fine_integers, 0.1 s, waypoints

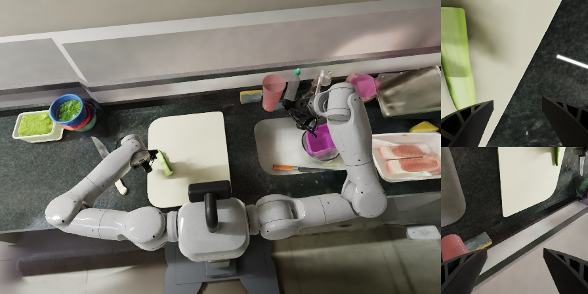R 395 -297 402, 45 51 -73, -1 82 57, 58. L 376 312 77, 22 10 -97, -44 90 -1, 61. Camera -175 -21 1219, 47 -3 -88, -9 -100 -2
39528,-29710,40167,1745,25636,8057,5833,37621,31156,7703,-6527,28248,730,6105

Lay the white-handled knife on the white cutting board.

39526,-29701,40176,1692,25645,8054,5868,34812,40361,7477,-6257,28332,787,6238
